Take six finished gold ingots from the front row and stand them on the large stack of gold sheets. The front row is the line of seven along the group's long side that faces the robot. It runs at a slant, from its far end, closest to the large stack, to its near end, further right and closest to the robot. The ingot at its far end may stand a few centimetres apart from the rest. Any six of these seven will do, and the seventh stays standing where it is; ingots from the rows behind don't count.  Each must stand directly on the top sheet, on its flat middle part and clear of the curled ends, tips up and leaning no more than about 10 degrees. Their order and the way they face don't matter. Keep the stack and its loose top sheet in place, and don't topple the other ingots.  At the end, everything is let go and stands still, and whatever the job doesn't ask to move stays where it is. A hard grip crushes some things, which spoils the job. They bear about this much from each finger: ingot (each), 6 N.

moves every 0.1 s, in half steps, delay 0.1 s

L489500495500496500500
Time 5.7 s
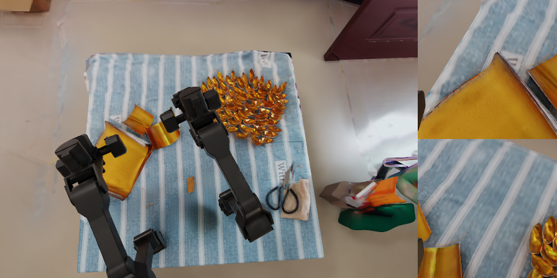C574 R481699339466566567589500546086 L410700305468568566590500543086

L465498478500486500500
L431494455502474500500
L404490430502462502500
L391486407504456502500
L387484386504450504500
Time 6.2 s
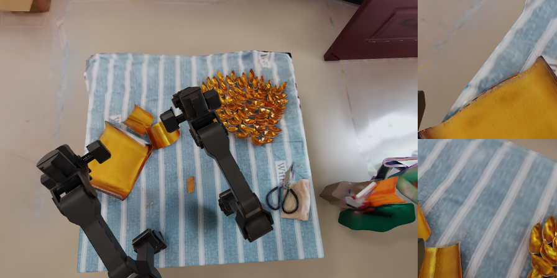C574 R481699340466566567589500546086 L395698294455568558580500561086

L393484371502448504500
L407488363502448504500
L425490367502450504500
L447490381502458504500
L466492407500468502500
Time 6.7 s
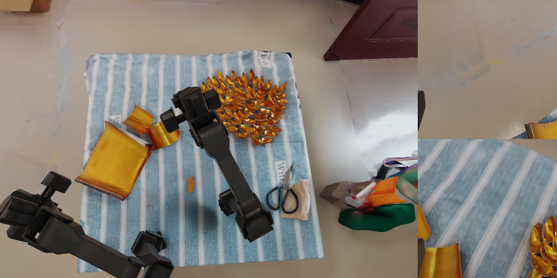C574 R481699340466566567589500546086 L372695262433565535546500589086

L482494442500480500500
L493496477500492500500
L500496496
hold
hold
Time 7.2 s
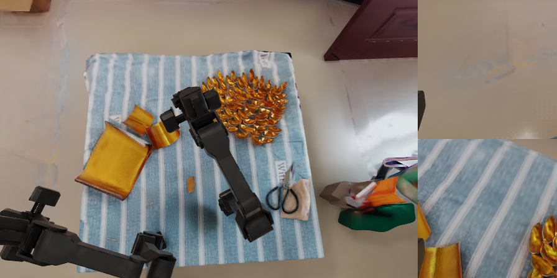C574 R481699340466566567589500546086 L369694252429565527535500594086

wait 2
R502502502
R509506505500498496500
R515512510499498488500
R524520514496496484500
R532526517496494480500
R543530522493494477500
R549534521491492475500
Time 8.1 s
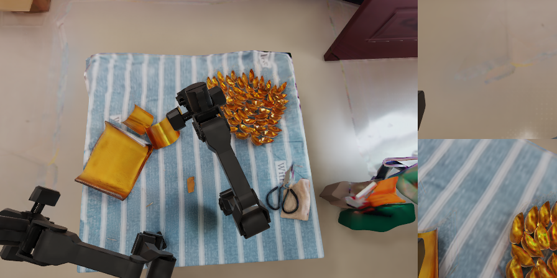C574 R487704343472572564587491549086 L369694252429565527536500593086

R556540520489490473500
R562544519487486471500
R570546519487484471500
R576548514485484473500
R581550509481482476500
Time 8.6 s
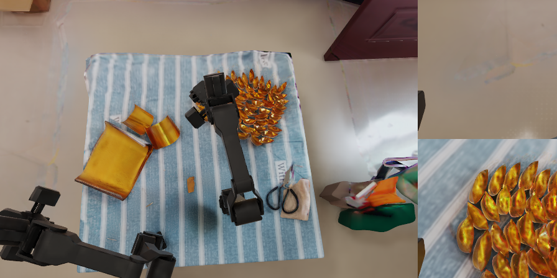C574 R503714347483583553577478560086 L369694252429565527536500593086

R583550505480480478500
R584550499478478480500
R586550493478476482500
R587548487478476486500
R585548483479474492500
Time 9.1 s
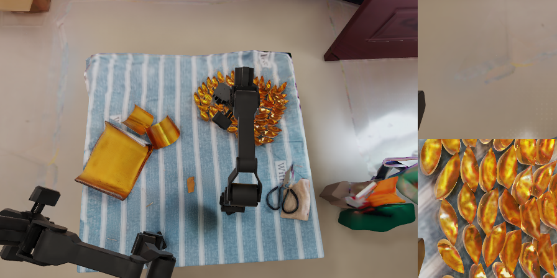C574 R524726347488593534561480577086 L369694252428565527536500593086

R582546477479474496500
R577544471482474500500
R573538468484476502500
R567536465485476506500
R560534463487478507500
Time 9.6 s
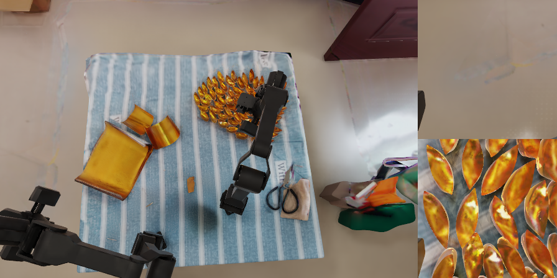C574 R543737340483597516543493590086 L369694252428565527536500593086

R556530464491480509500
R550528464493480511500
R545524467495482513500
R539520468497484512500
R533516472499488510500
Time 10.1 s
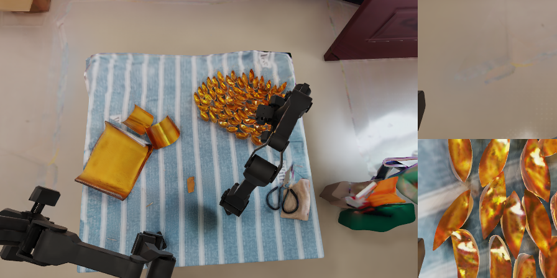C574 R557744332471596506527502596086 L369694252428565527536500593086

R525514475501490508500
R520510480501492508500
R513508487501494506500
R509504493
hold
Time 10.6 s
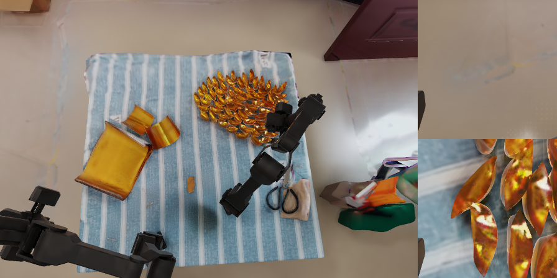C574 R562747326464593504521504598086 L369694252428565527536500593086

hold
hold
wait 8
R498510496500498500460
R499518494500498500460
R497522494500500500460
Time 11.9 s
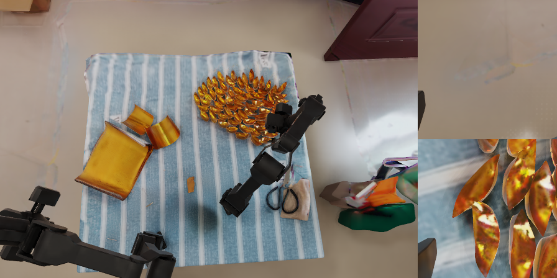C574 R562748326464593503520504598062 L369694252428565527536500593086

R500520496500500500478
R502522496
R501522494
R499524494
R500522496
